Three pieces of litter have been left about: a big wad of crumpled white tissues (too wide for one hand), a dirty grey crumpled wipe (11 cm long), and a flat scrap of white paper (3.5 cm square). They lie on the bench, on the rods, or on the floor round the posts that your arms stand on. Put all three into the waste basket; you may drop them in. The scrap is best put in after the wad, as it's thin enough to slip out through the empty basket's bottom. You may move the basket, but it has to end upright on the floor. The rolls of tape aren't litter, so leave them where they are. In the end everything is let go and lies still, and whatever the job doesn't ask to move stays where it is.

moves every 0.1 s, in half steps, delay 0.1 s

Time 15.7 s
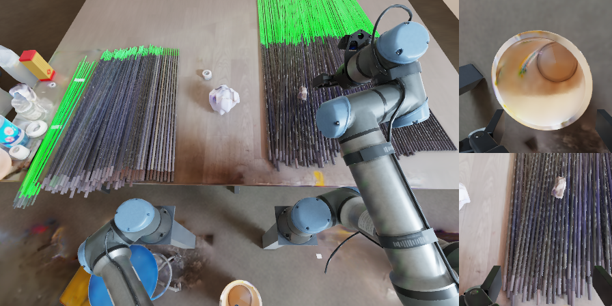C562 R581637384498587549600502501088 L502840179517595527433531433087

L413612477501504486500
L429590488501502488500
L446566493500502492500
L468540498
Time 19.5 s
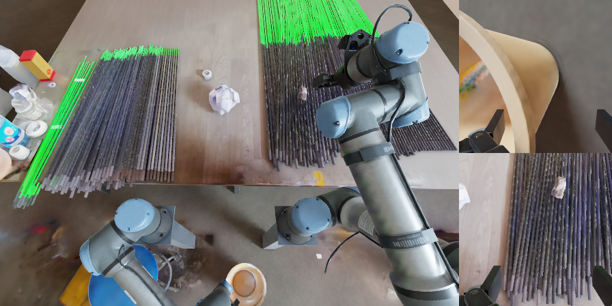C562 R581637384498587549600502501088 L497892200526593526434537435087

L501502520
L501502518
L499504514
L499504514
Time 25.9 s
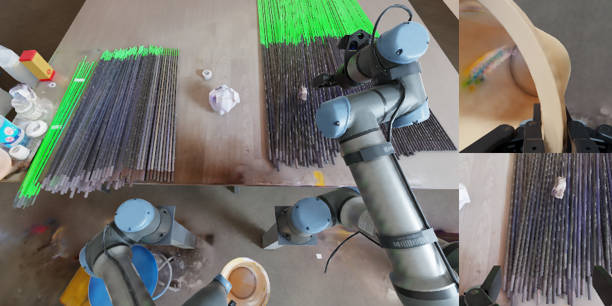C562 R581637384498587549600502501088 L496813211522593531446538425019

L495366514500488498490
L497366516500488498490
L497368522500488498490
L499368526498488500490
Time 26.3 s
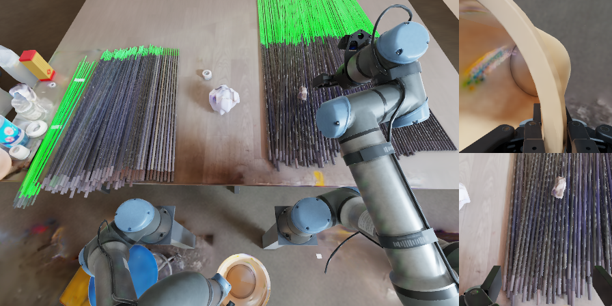C562 R581637384498587549600502501088 L495789213520593532452538421019

L498370530498488500490
L498370532500488500490
L498372536500486500490
L498372540500486498490
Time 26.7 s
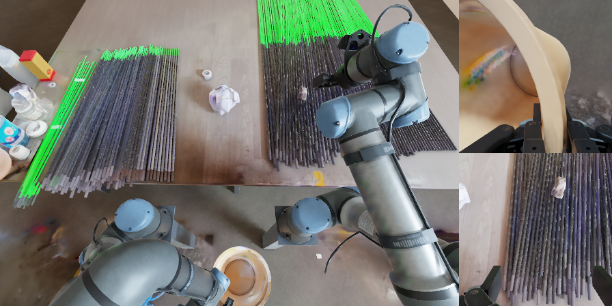C562 R581637384498587549600502501088 L494765219517593533458537417019

L500374544500486498490
L499376548500488498490
L501378552500488500490
L501378554498488500490
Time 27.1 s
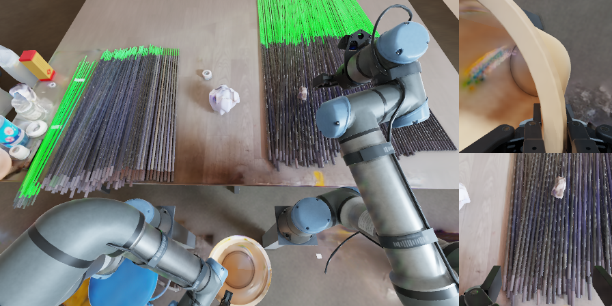C562 R581637384498587549600502501088 L494743227514593535465538414019

L501380558500486500490
L503378558500486498490
L503380560500486498490
L503380562498488498490
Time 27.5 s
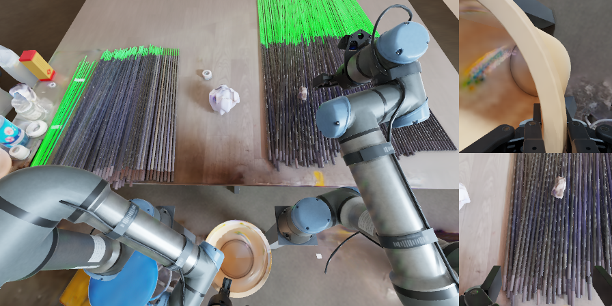C562 R581637384498587549600502501088 L494721238511593536473538411019

L503382562498488500490
L503382560500486500490
L503382560500486500490
L503382562500486498490
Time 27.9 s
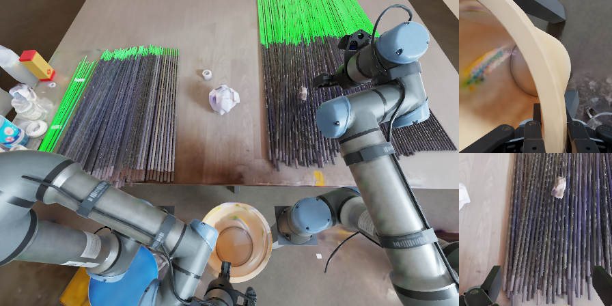C562 R581637384498587549600502501088 L494700249507593537480537409019

L502380564500488498490
L501382562500488498490
L501380562500488498490
L501382562500486498490
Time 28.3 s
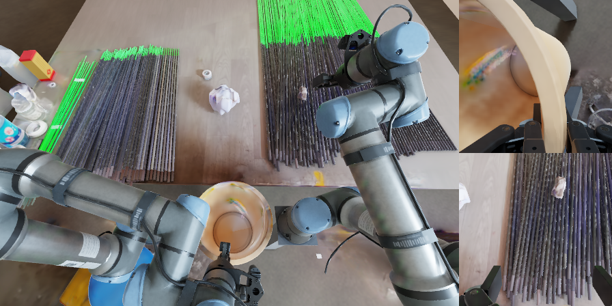C562 R581637384498587549600502501088 L494678260505593537488537408019

L503382562500486500490
L501382562500486500490
L500424540500492500490
L499468516
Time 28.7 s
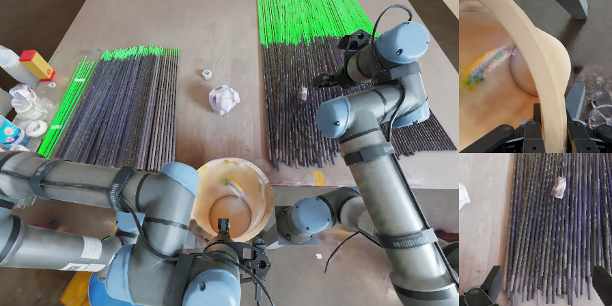C562 R581637384498587549600502501088 L495658271501593537496537407019

hold
hold
L506504508
L524518533
L544538571498498500490
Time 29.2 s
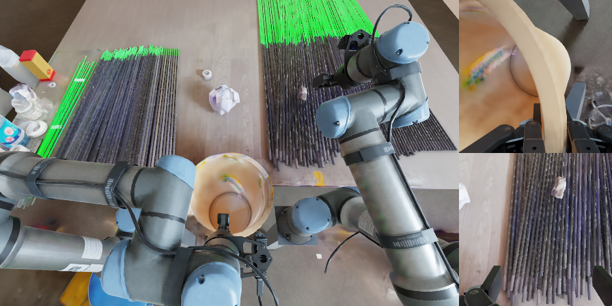C562 R581637384498587549600502501088 L496656274502593537496537407019

L560558611496498500490
L560570644494496500490
L553576671
L534578688
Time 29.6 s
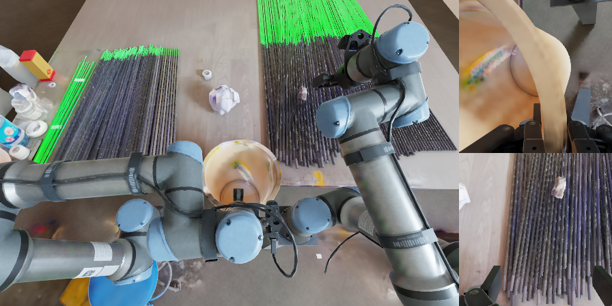C562 R581637384498587549600502501088 L505666294501594535498535406019

L511578695502498500490
L490570684
L475560659504498500490
L469544622
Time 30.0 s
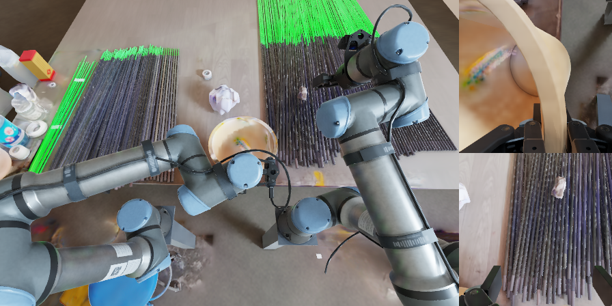C562 R581637384498587549600502501088 L507680328501593536499536407019

L476528577504498500490
L488512533
L498504508
hold
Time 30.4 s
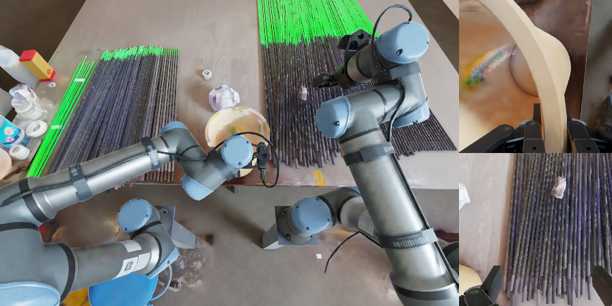C562 R581637384498587549600502501088 L504685341500593537500537407019

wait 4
L500504500
L500504500
L500506500500502502490
L500504500
L500504500
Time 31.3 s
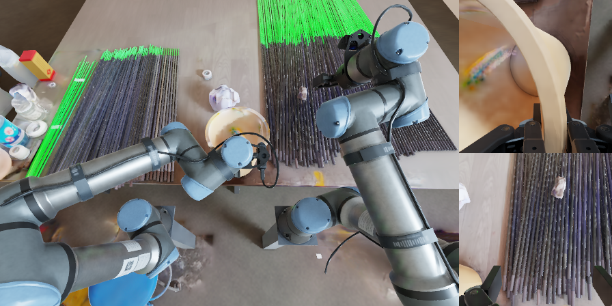C562 R581637384498587549600502501088 L503686342500593537499537407019

L500504498
L502504500
L502506500
L502506500
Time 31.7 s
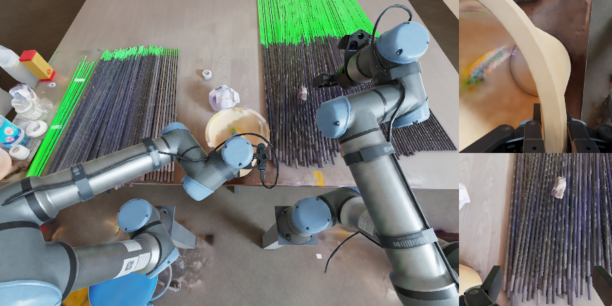C562 R581637384498587549600502501088 L504687342500593537499537407019

L500506498
hold
L500504498
L500504500
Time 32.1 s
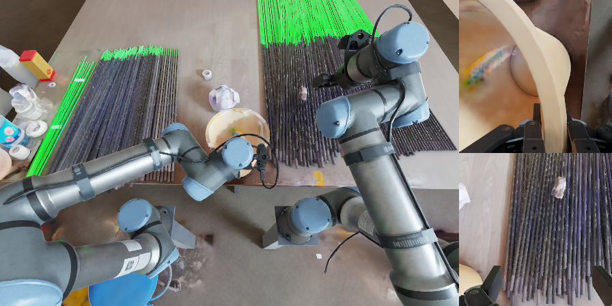C562 R581637384498587549600502501088 L504687342500593537499537407019

hold
L500504500
L500504498
L500504498
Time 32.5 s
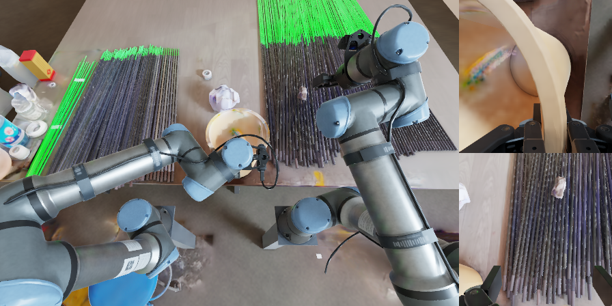C562 R581637384498587549600502501088 L503688342500593537499537407019

L500504500
L502504500
L500504500
L500504500
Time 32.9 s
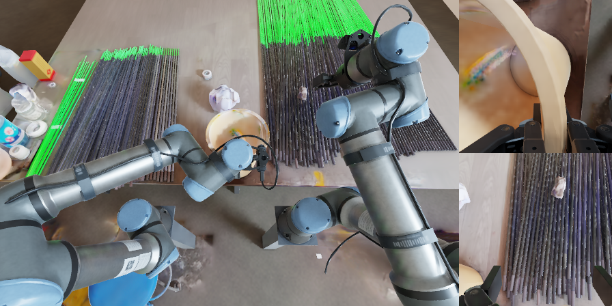C562 R581637384498587549600502501088 L504689342500593537499537407019

L500504498
L500504500
L500504498
L500506498
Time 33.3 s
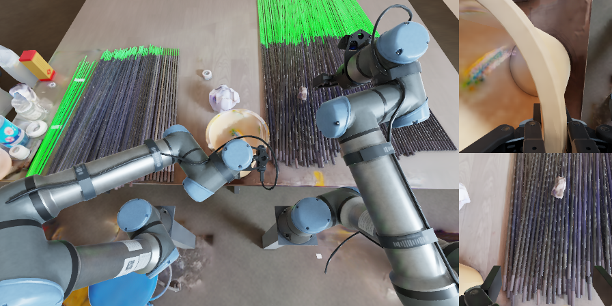C562 R581637384498587549600502501088 L504689342500593537499537407019

L500506498
L500500500
hold
L500498498
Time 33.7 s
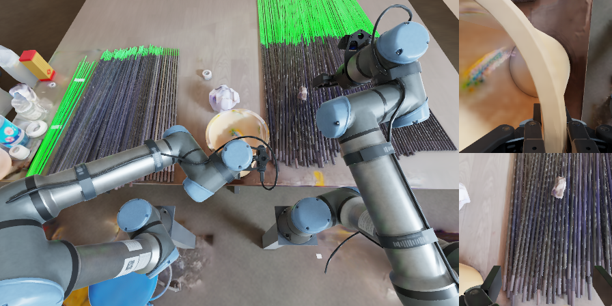C562 R581637384498587549600502501088 L504690342500593538499538407019

hold
hold
hold
hold
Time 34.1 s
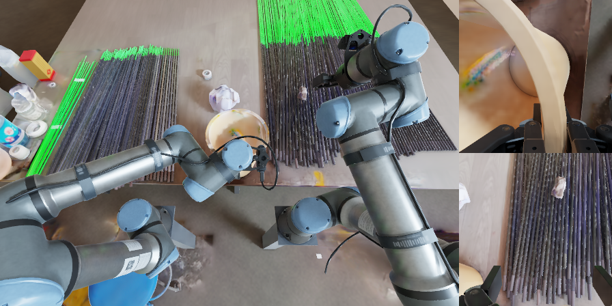C562 R581637384498587549600502501088 L504690342500593537499537407019

L502496500500500498540
L500496498500500498540
L500486496500500500540
L498480492500500500540
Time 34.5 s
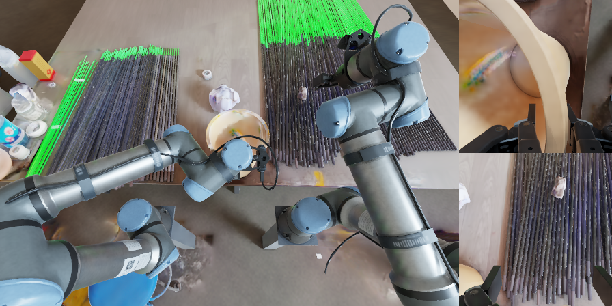C562 R581637384498587549600502501088 L504689341500593537499537407034

L501452482500500500540
L500432472502500500534
L500416466500500500522
L498418466500500500509
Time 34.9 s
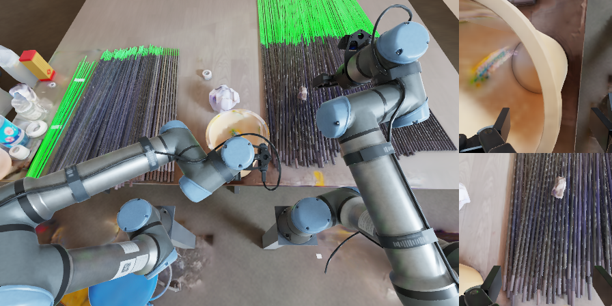C562 R581637384498587549600502501088 L504678337500593538499538407086

L478422507495500488500
L455428546491498475500
L438430579486498467500
L438434577486498469500
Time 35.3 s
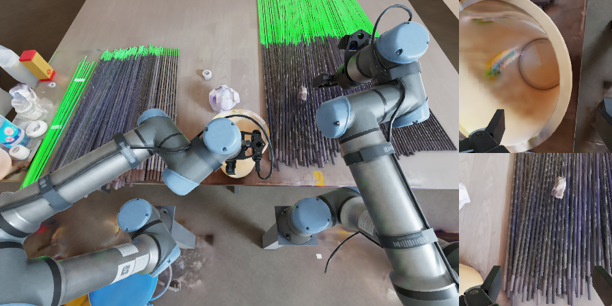C562 R581637384498587549600502501088 L499666341509594534503534406087

L438432579486498469500
L440432579488498467500
L440430579486498467500
L440430577486498467500
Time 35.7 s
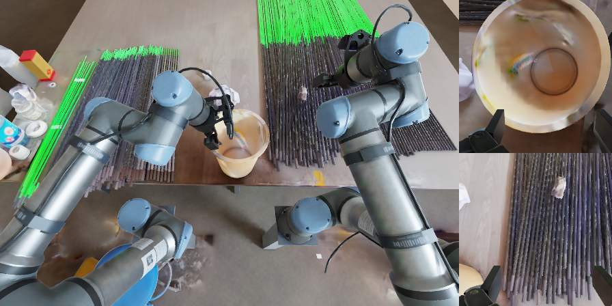C562 R581637384498587549600502501088 L488653355528593526510524403087

L440428577486498469500
L440430579488498467500
L440432579488498469500
L438432579486498467500
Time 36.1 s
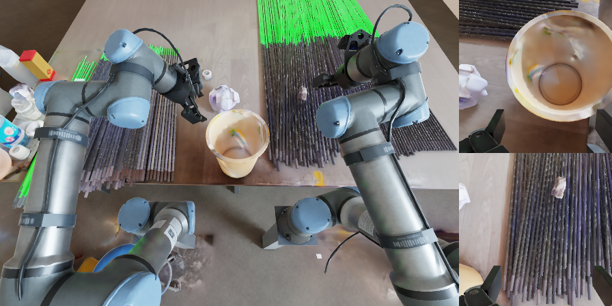C562 R581637384498587549600502501088 L477640369546587518515513402087

L438430579486500469500
L437432581486498467500
L461458552491498479500
L483484521497498490500
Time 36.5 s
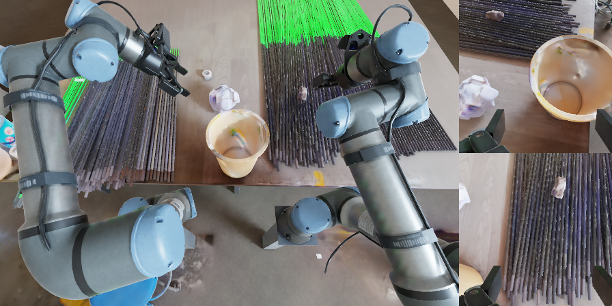C562 R581637384498587549600502501088 L466628383562578511517501401087

hold
hold
hold
hold
